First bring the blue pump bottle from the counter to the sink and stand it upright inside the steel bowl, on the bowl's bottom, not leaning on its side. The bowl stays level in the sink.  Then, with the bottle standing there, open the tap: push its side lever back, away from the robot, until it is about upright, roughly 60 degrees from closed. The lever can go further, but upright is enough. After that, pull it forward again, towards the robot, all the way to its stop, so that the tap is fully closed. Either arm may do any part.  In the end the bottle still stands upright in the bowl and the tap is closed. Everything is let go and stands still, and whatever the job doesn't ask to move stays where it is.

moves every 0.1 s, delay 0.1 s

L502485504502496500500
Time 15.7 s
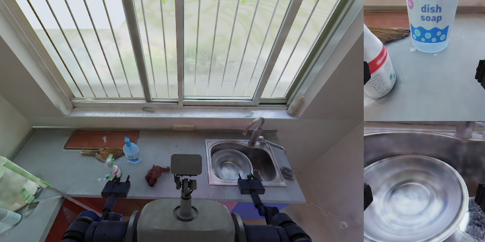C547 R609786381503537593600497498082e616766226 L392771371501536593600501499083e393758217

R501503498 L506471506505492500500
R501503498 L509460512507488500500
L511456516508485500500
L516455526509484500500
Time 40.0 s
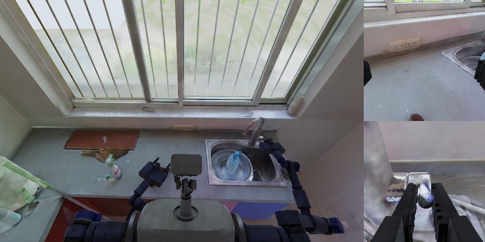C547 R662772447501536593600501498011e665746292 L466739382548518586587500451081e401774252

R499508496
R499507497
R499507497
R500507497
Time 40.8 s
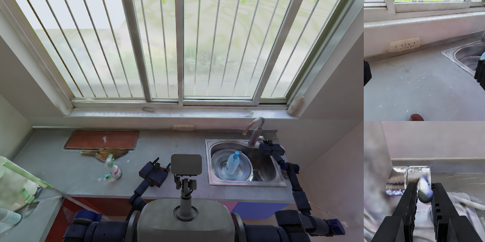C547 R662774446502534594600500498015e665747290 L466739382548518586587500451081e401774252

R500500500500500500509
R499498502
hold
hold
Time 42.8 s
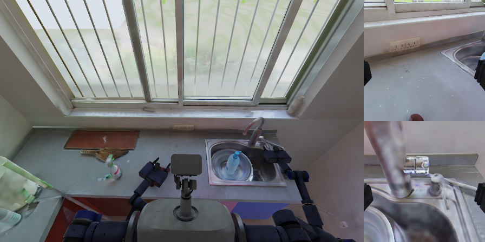C547 R661765425502535594600500498082e670746270 L466739382548518586587500451081e401774252

hold
hold
hold
hold
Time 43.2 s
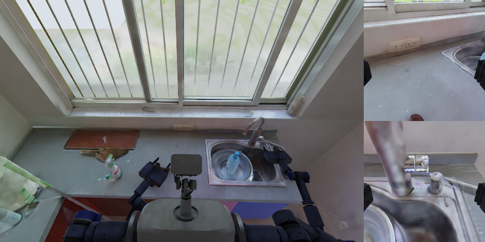C547 R661765424502536593600500498082e670746269 L466739382548518586587500451081e401774252

hold
hold
hold
hold
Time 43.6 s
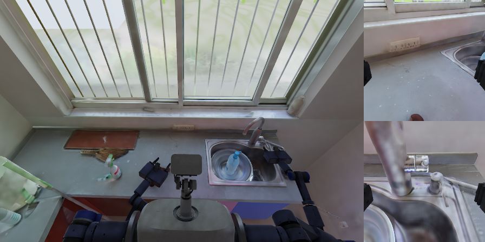C547 R661765424502536593600500498082e670746269 L466739382548518586587500451081e401774252

hold
hold
hold
hold
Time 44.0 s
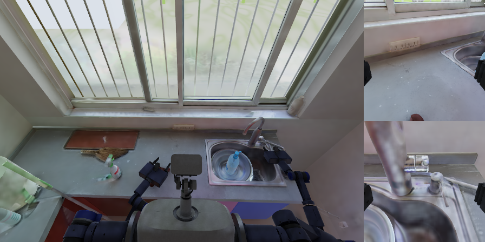C547 R661765424502536593600500498082e670746269 L466739382548518586587500451081e401774252

done
